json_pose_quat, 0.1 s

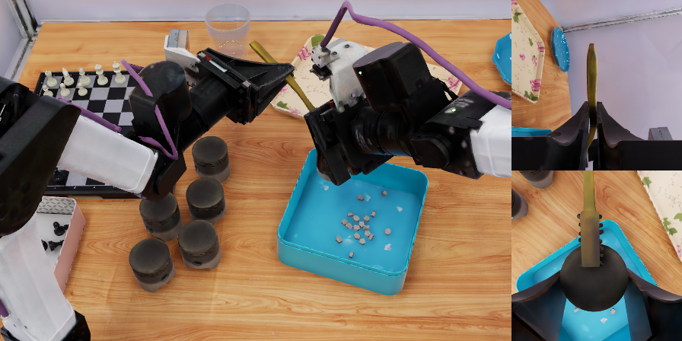R 289 -41 136, 59 49 -64, 64 -77 1, 56. L 382 39 200, 79 -62 3, -12 -10 99, 7. Camera -245 9 765, 62 8 -78, 6 -100 -5
{"right": {"position": [0.289, -0.041, 0.136], "rotation": [0.142, -0.850, -0.311, -0.401], "gripper": 0.056}, "left": {"position": [0.382, 0.039, 0.200], "rotation": [0.619, 0.648, 0.256, 0.362], "gripper": 0.007}}

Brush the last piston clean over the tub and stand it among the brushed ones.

{"right": {"gripper": 0.040}, "left": {"position": [0.381, 0.037, 0.197], "rotation": [0.615, 0.651, 0.259, 0.362], "gripper": 0.000}}
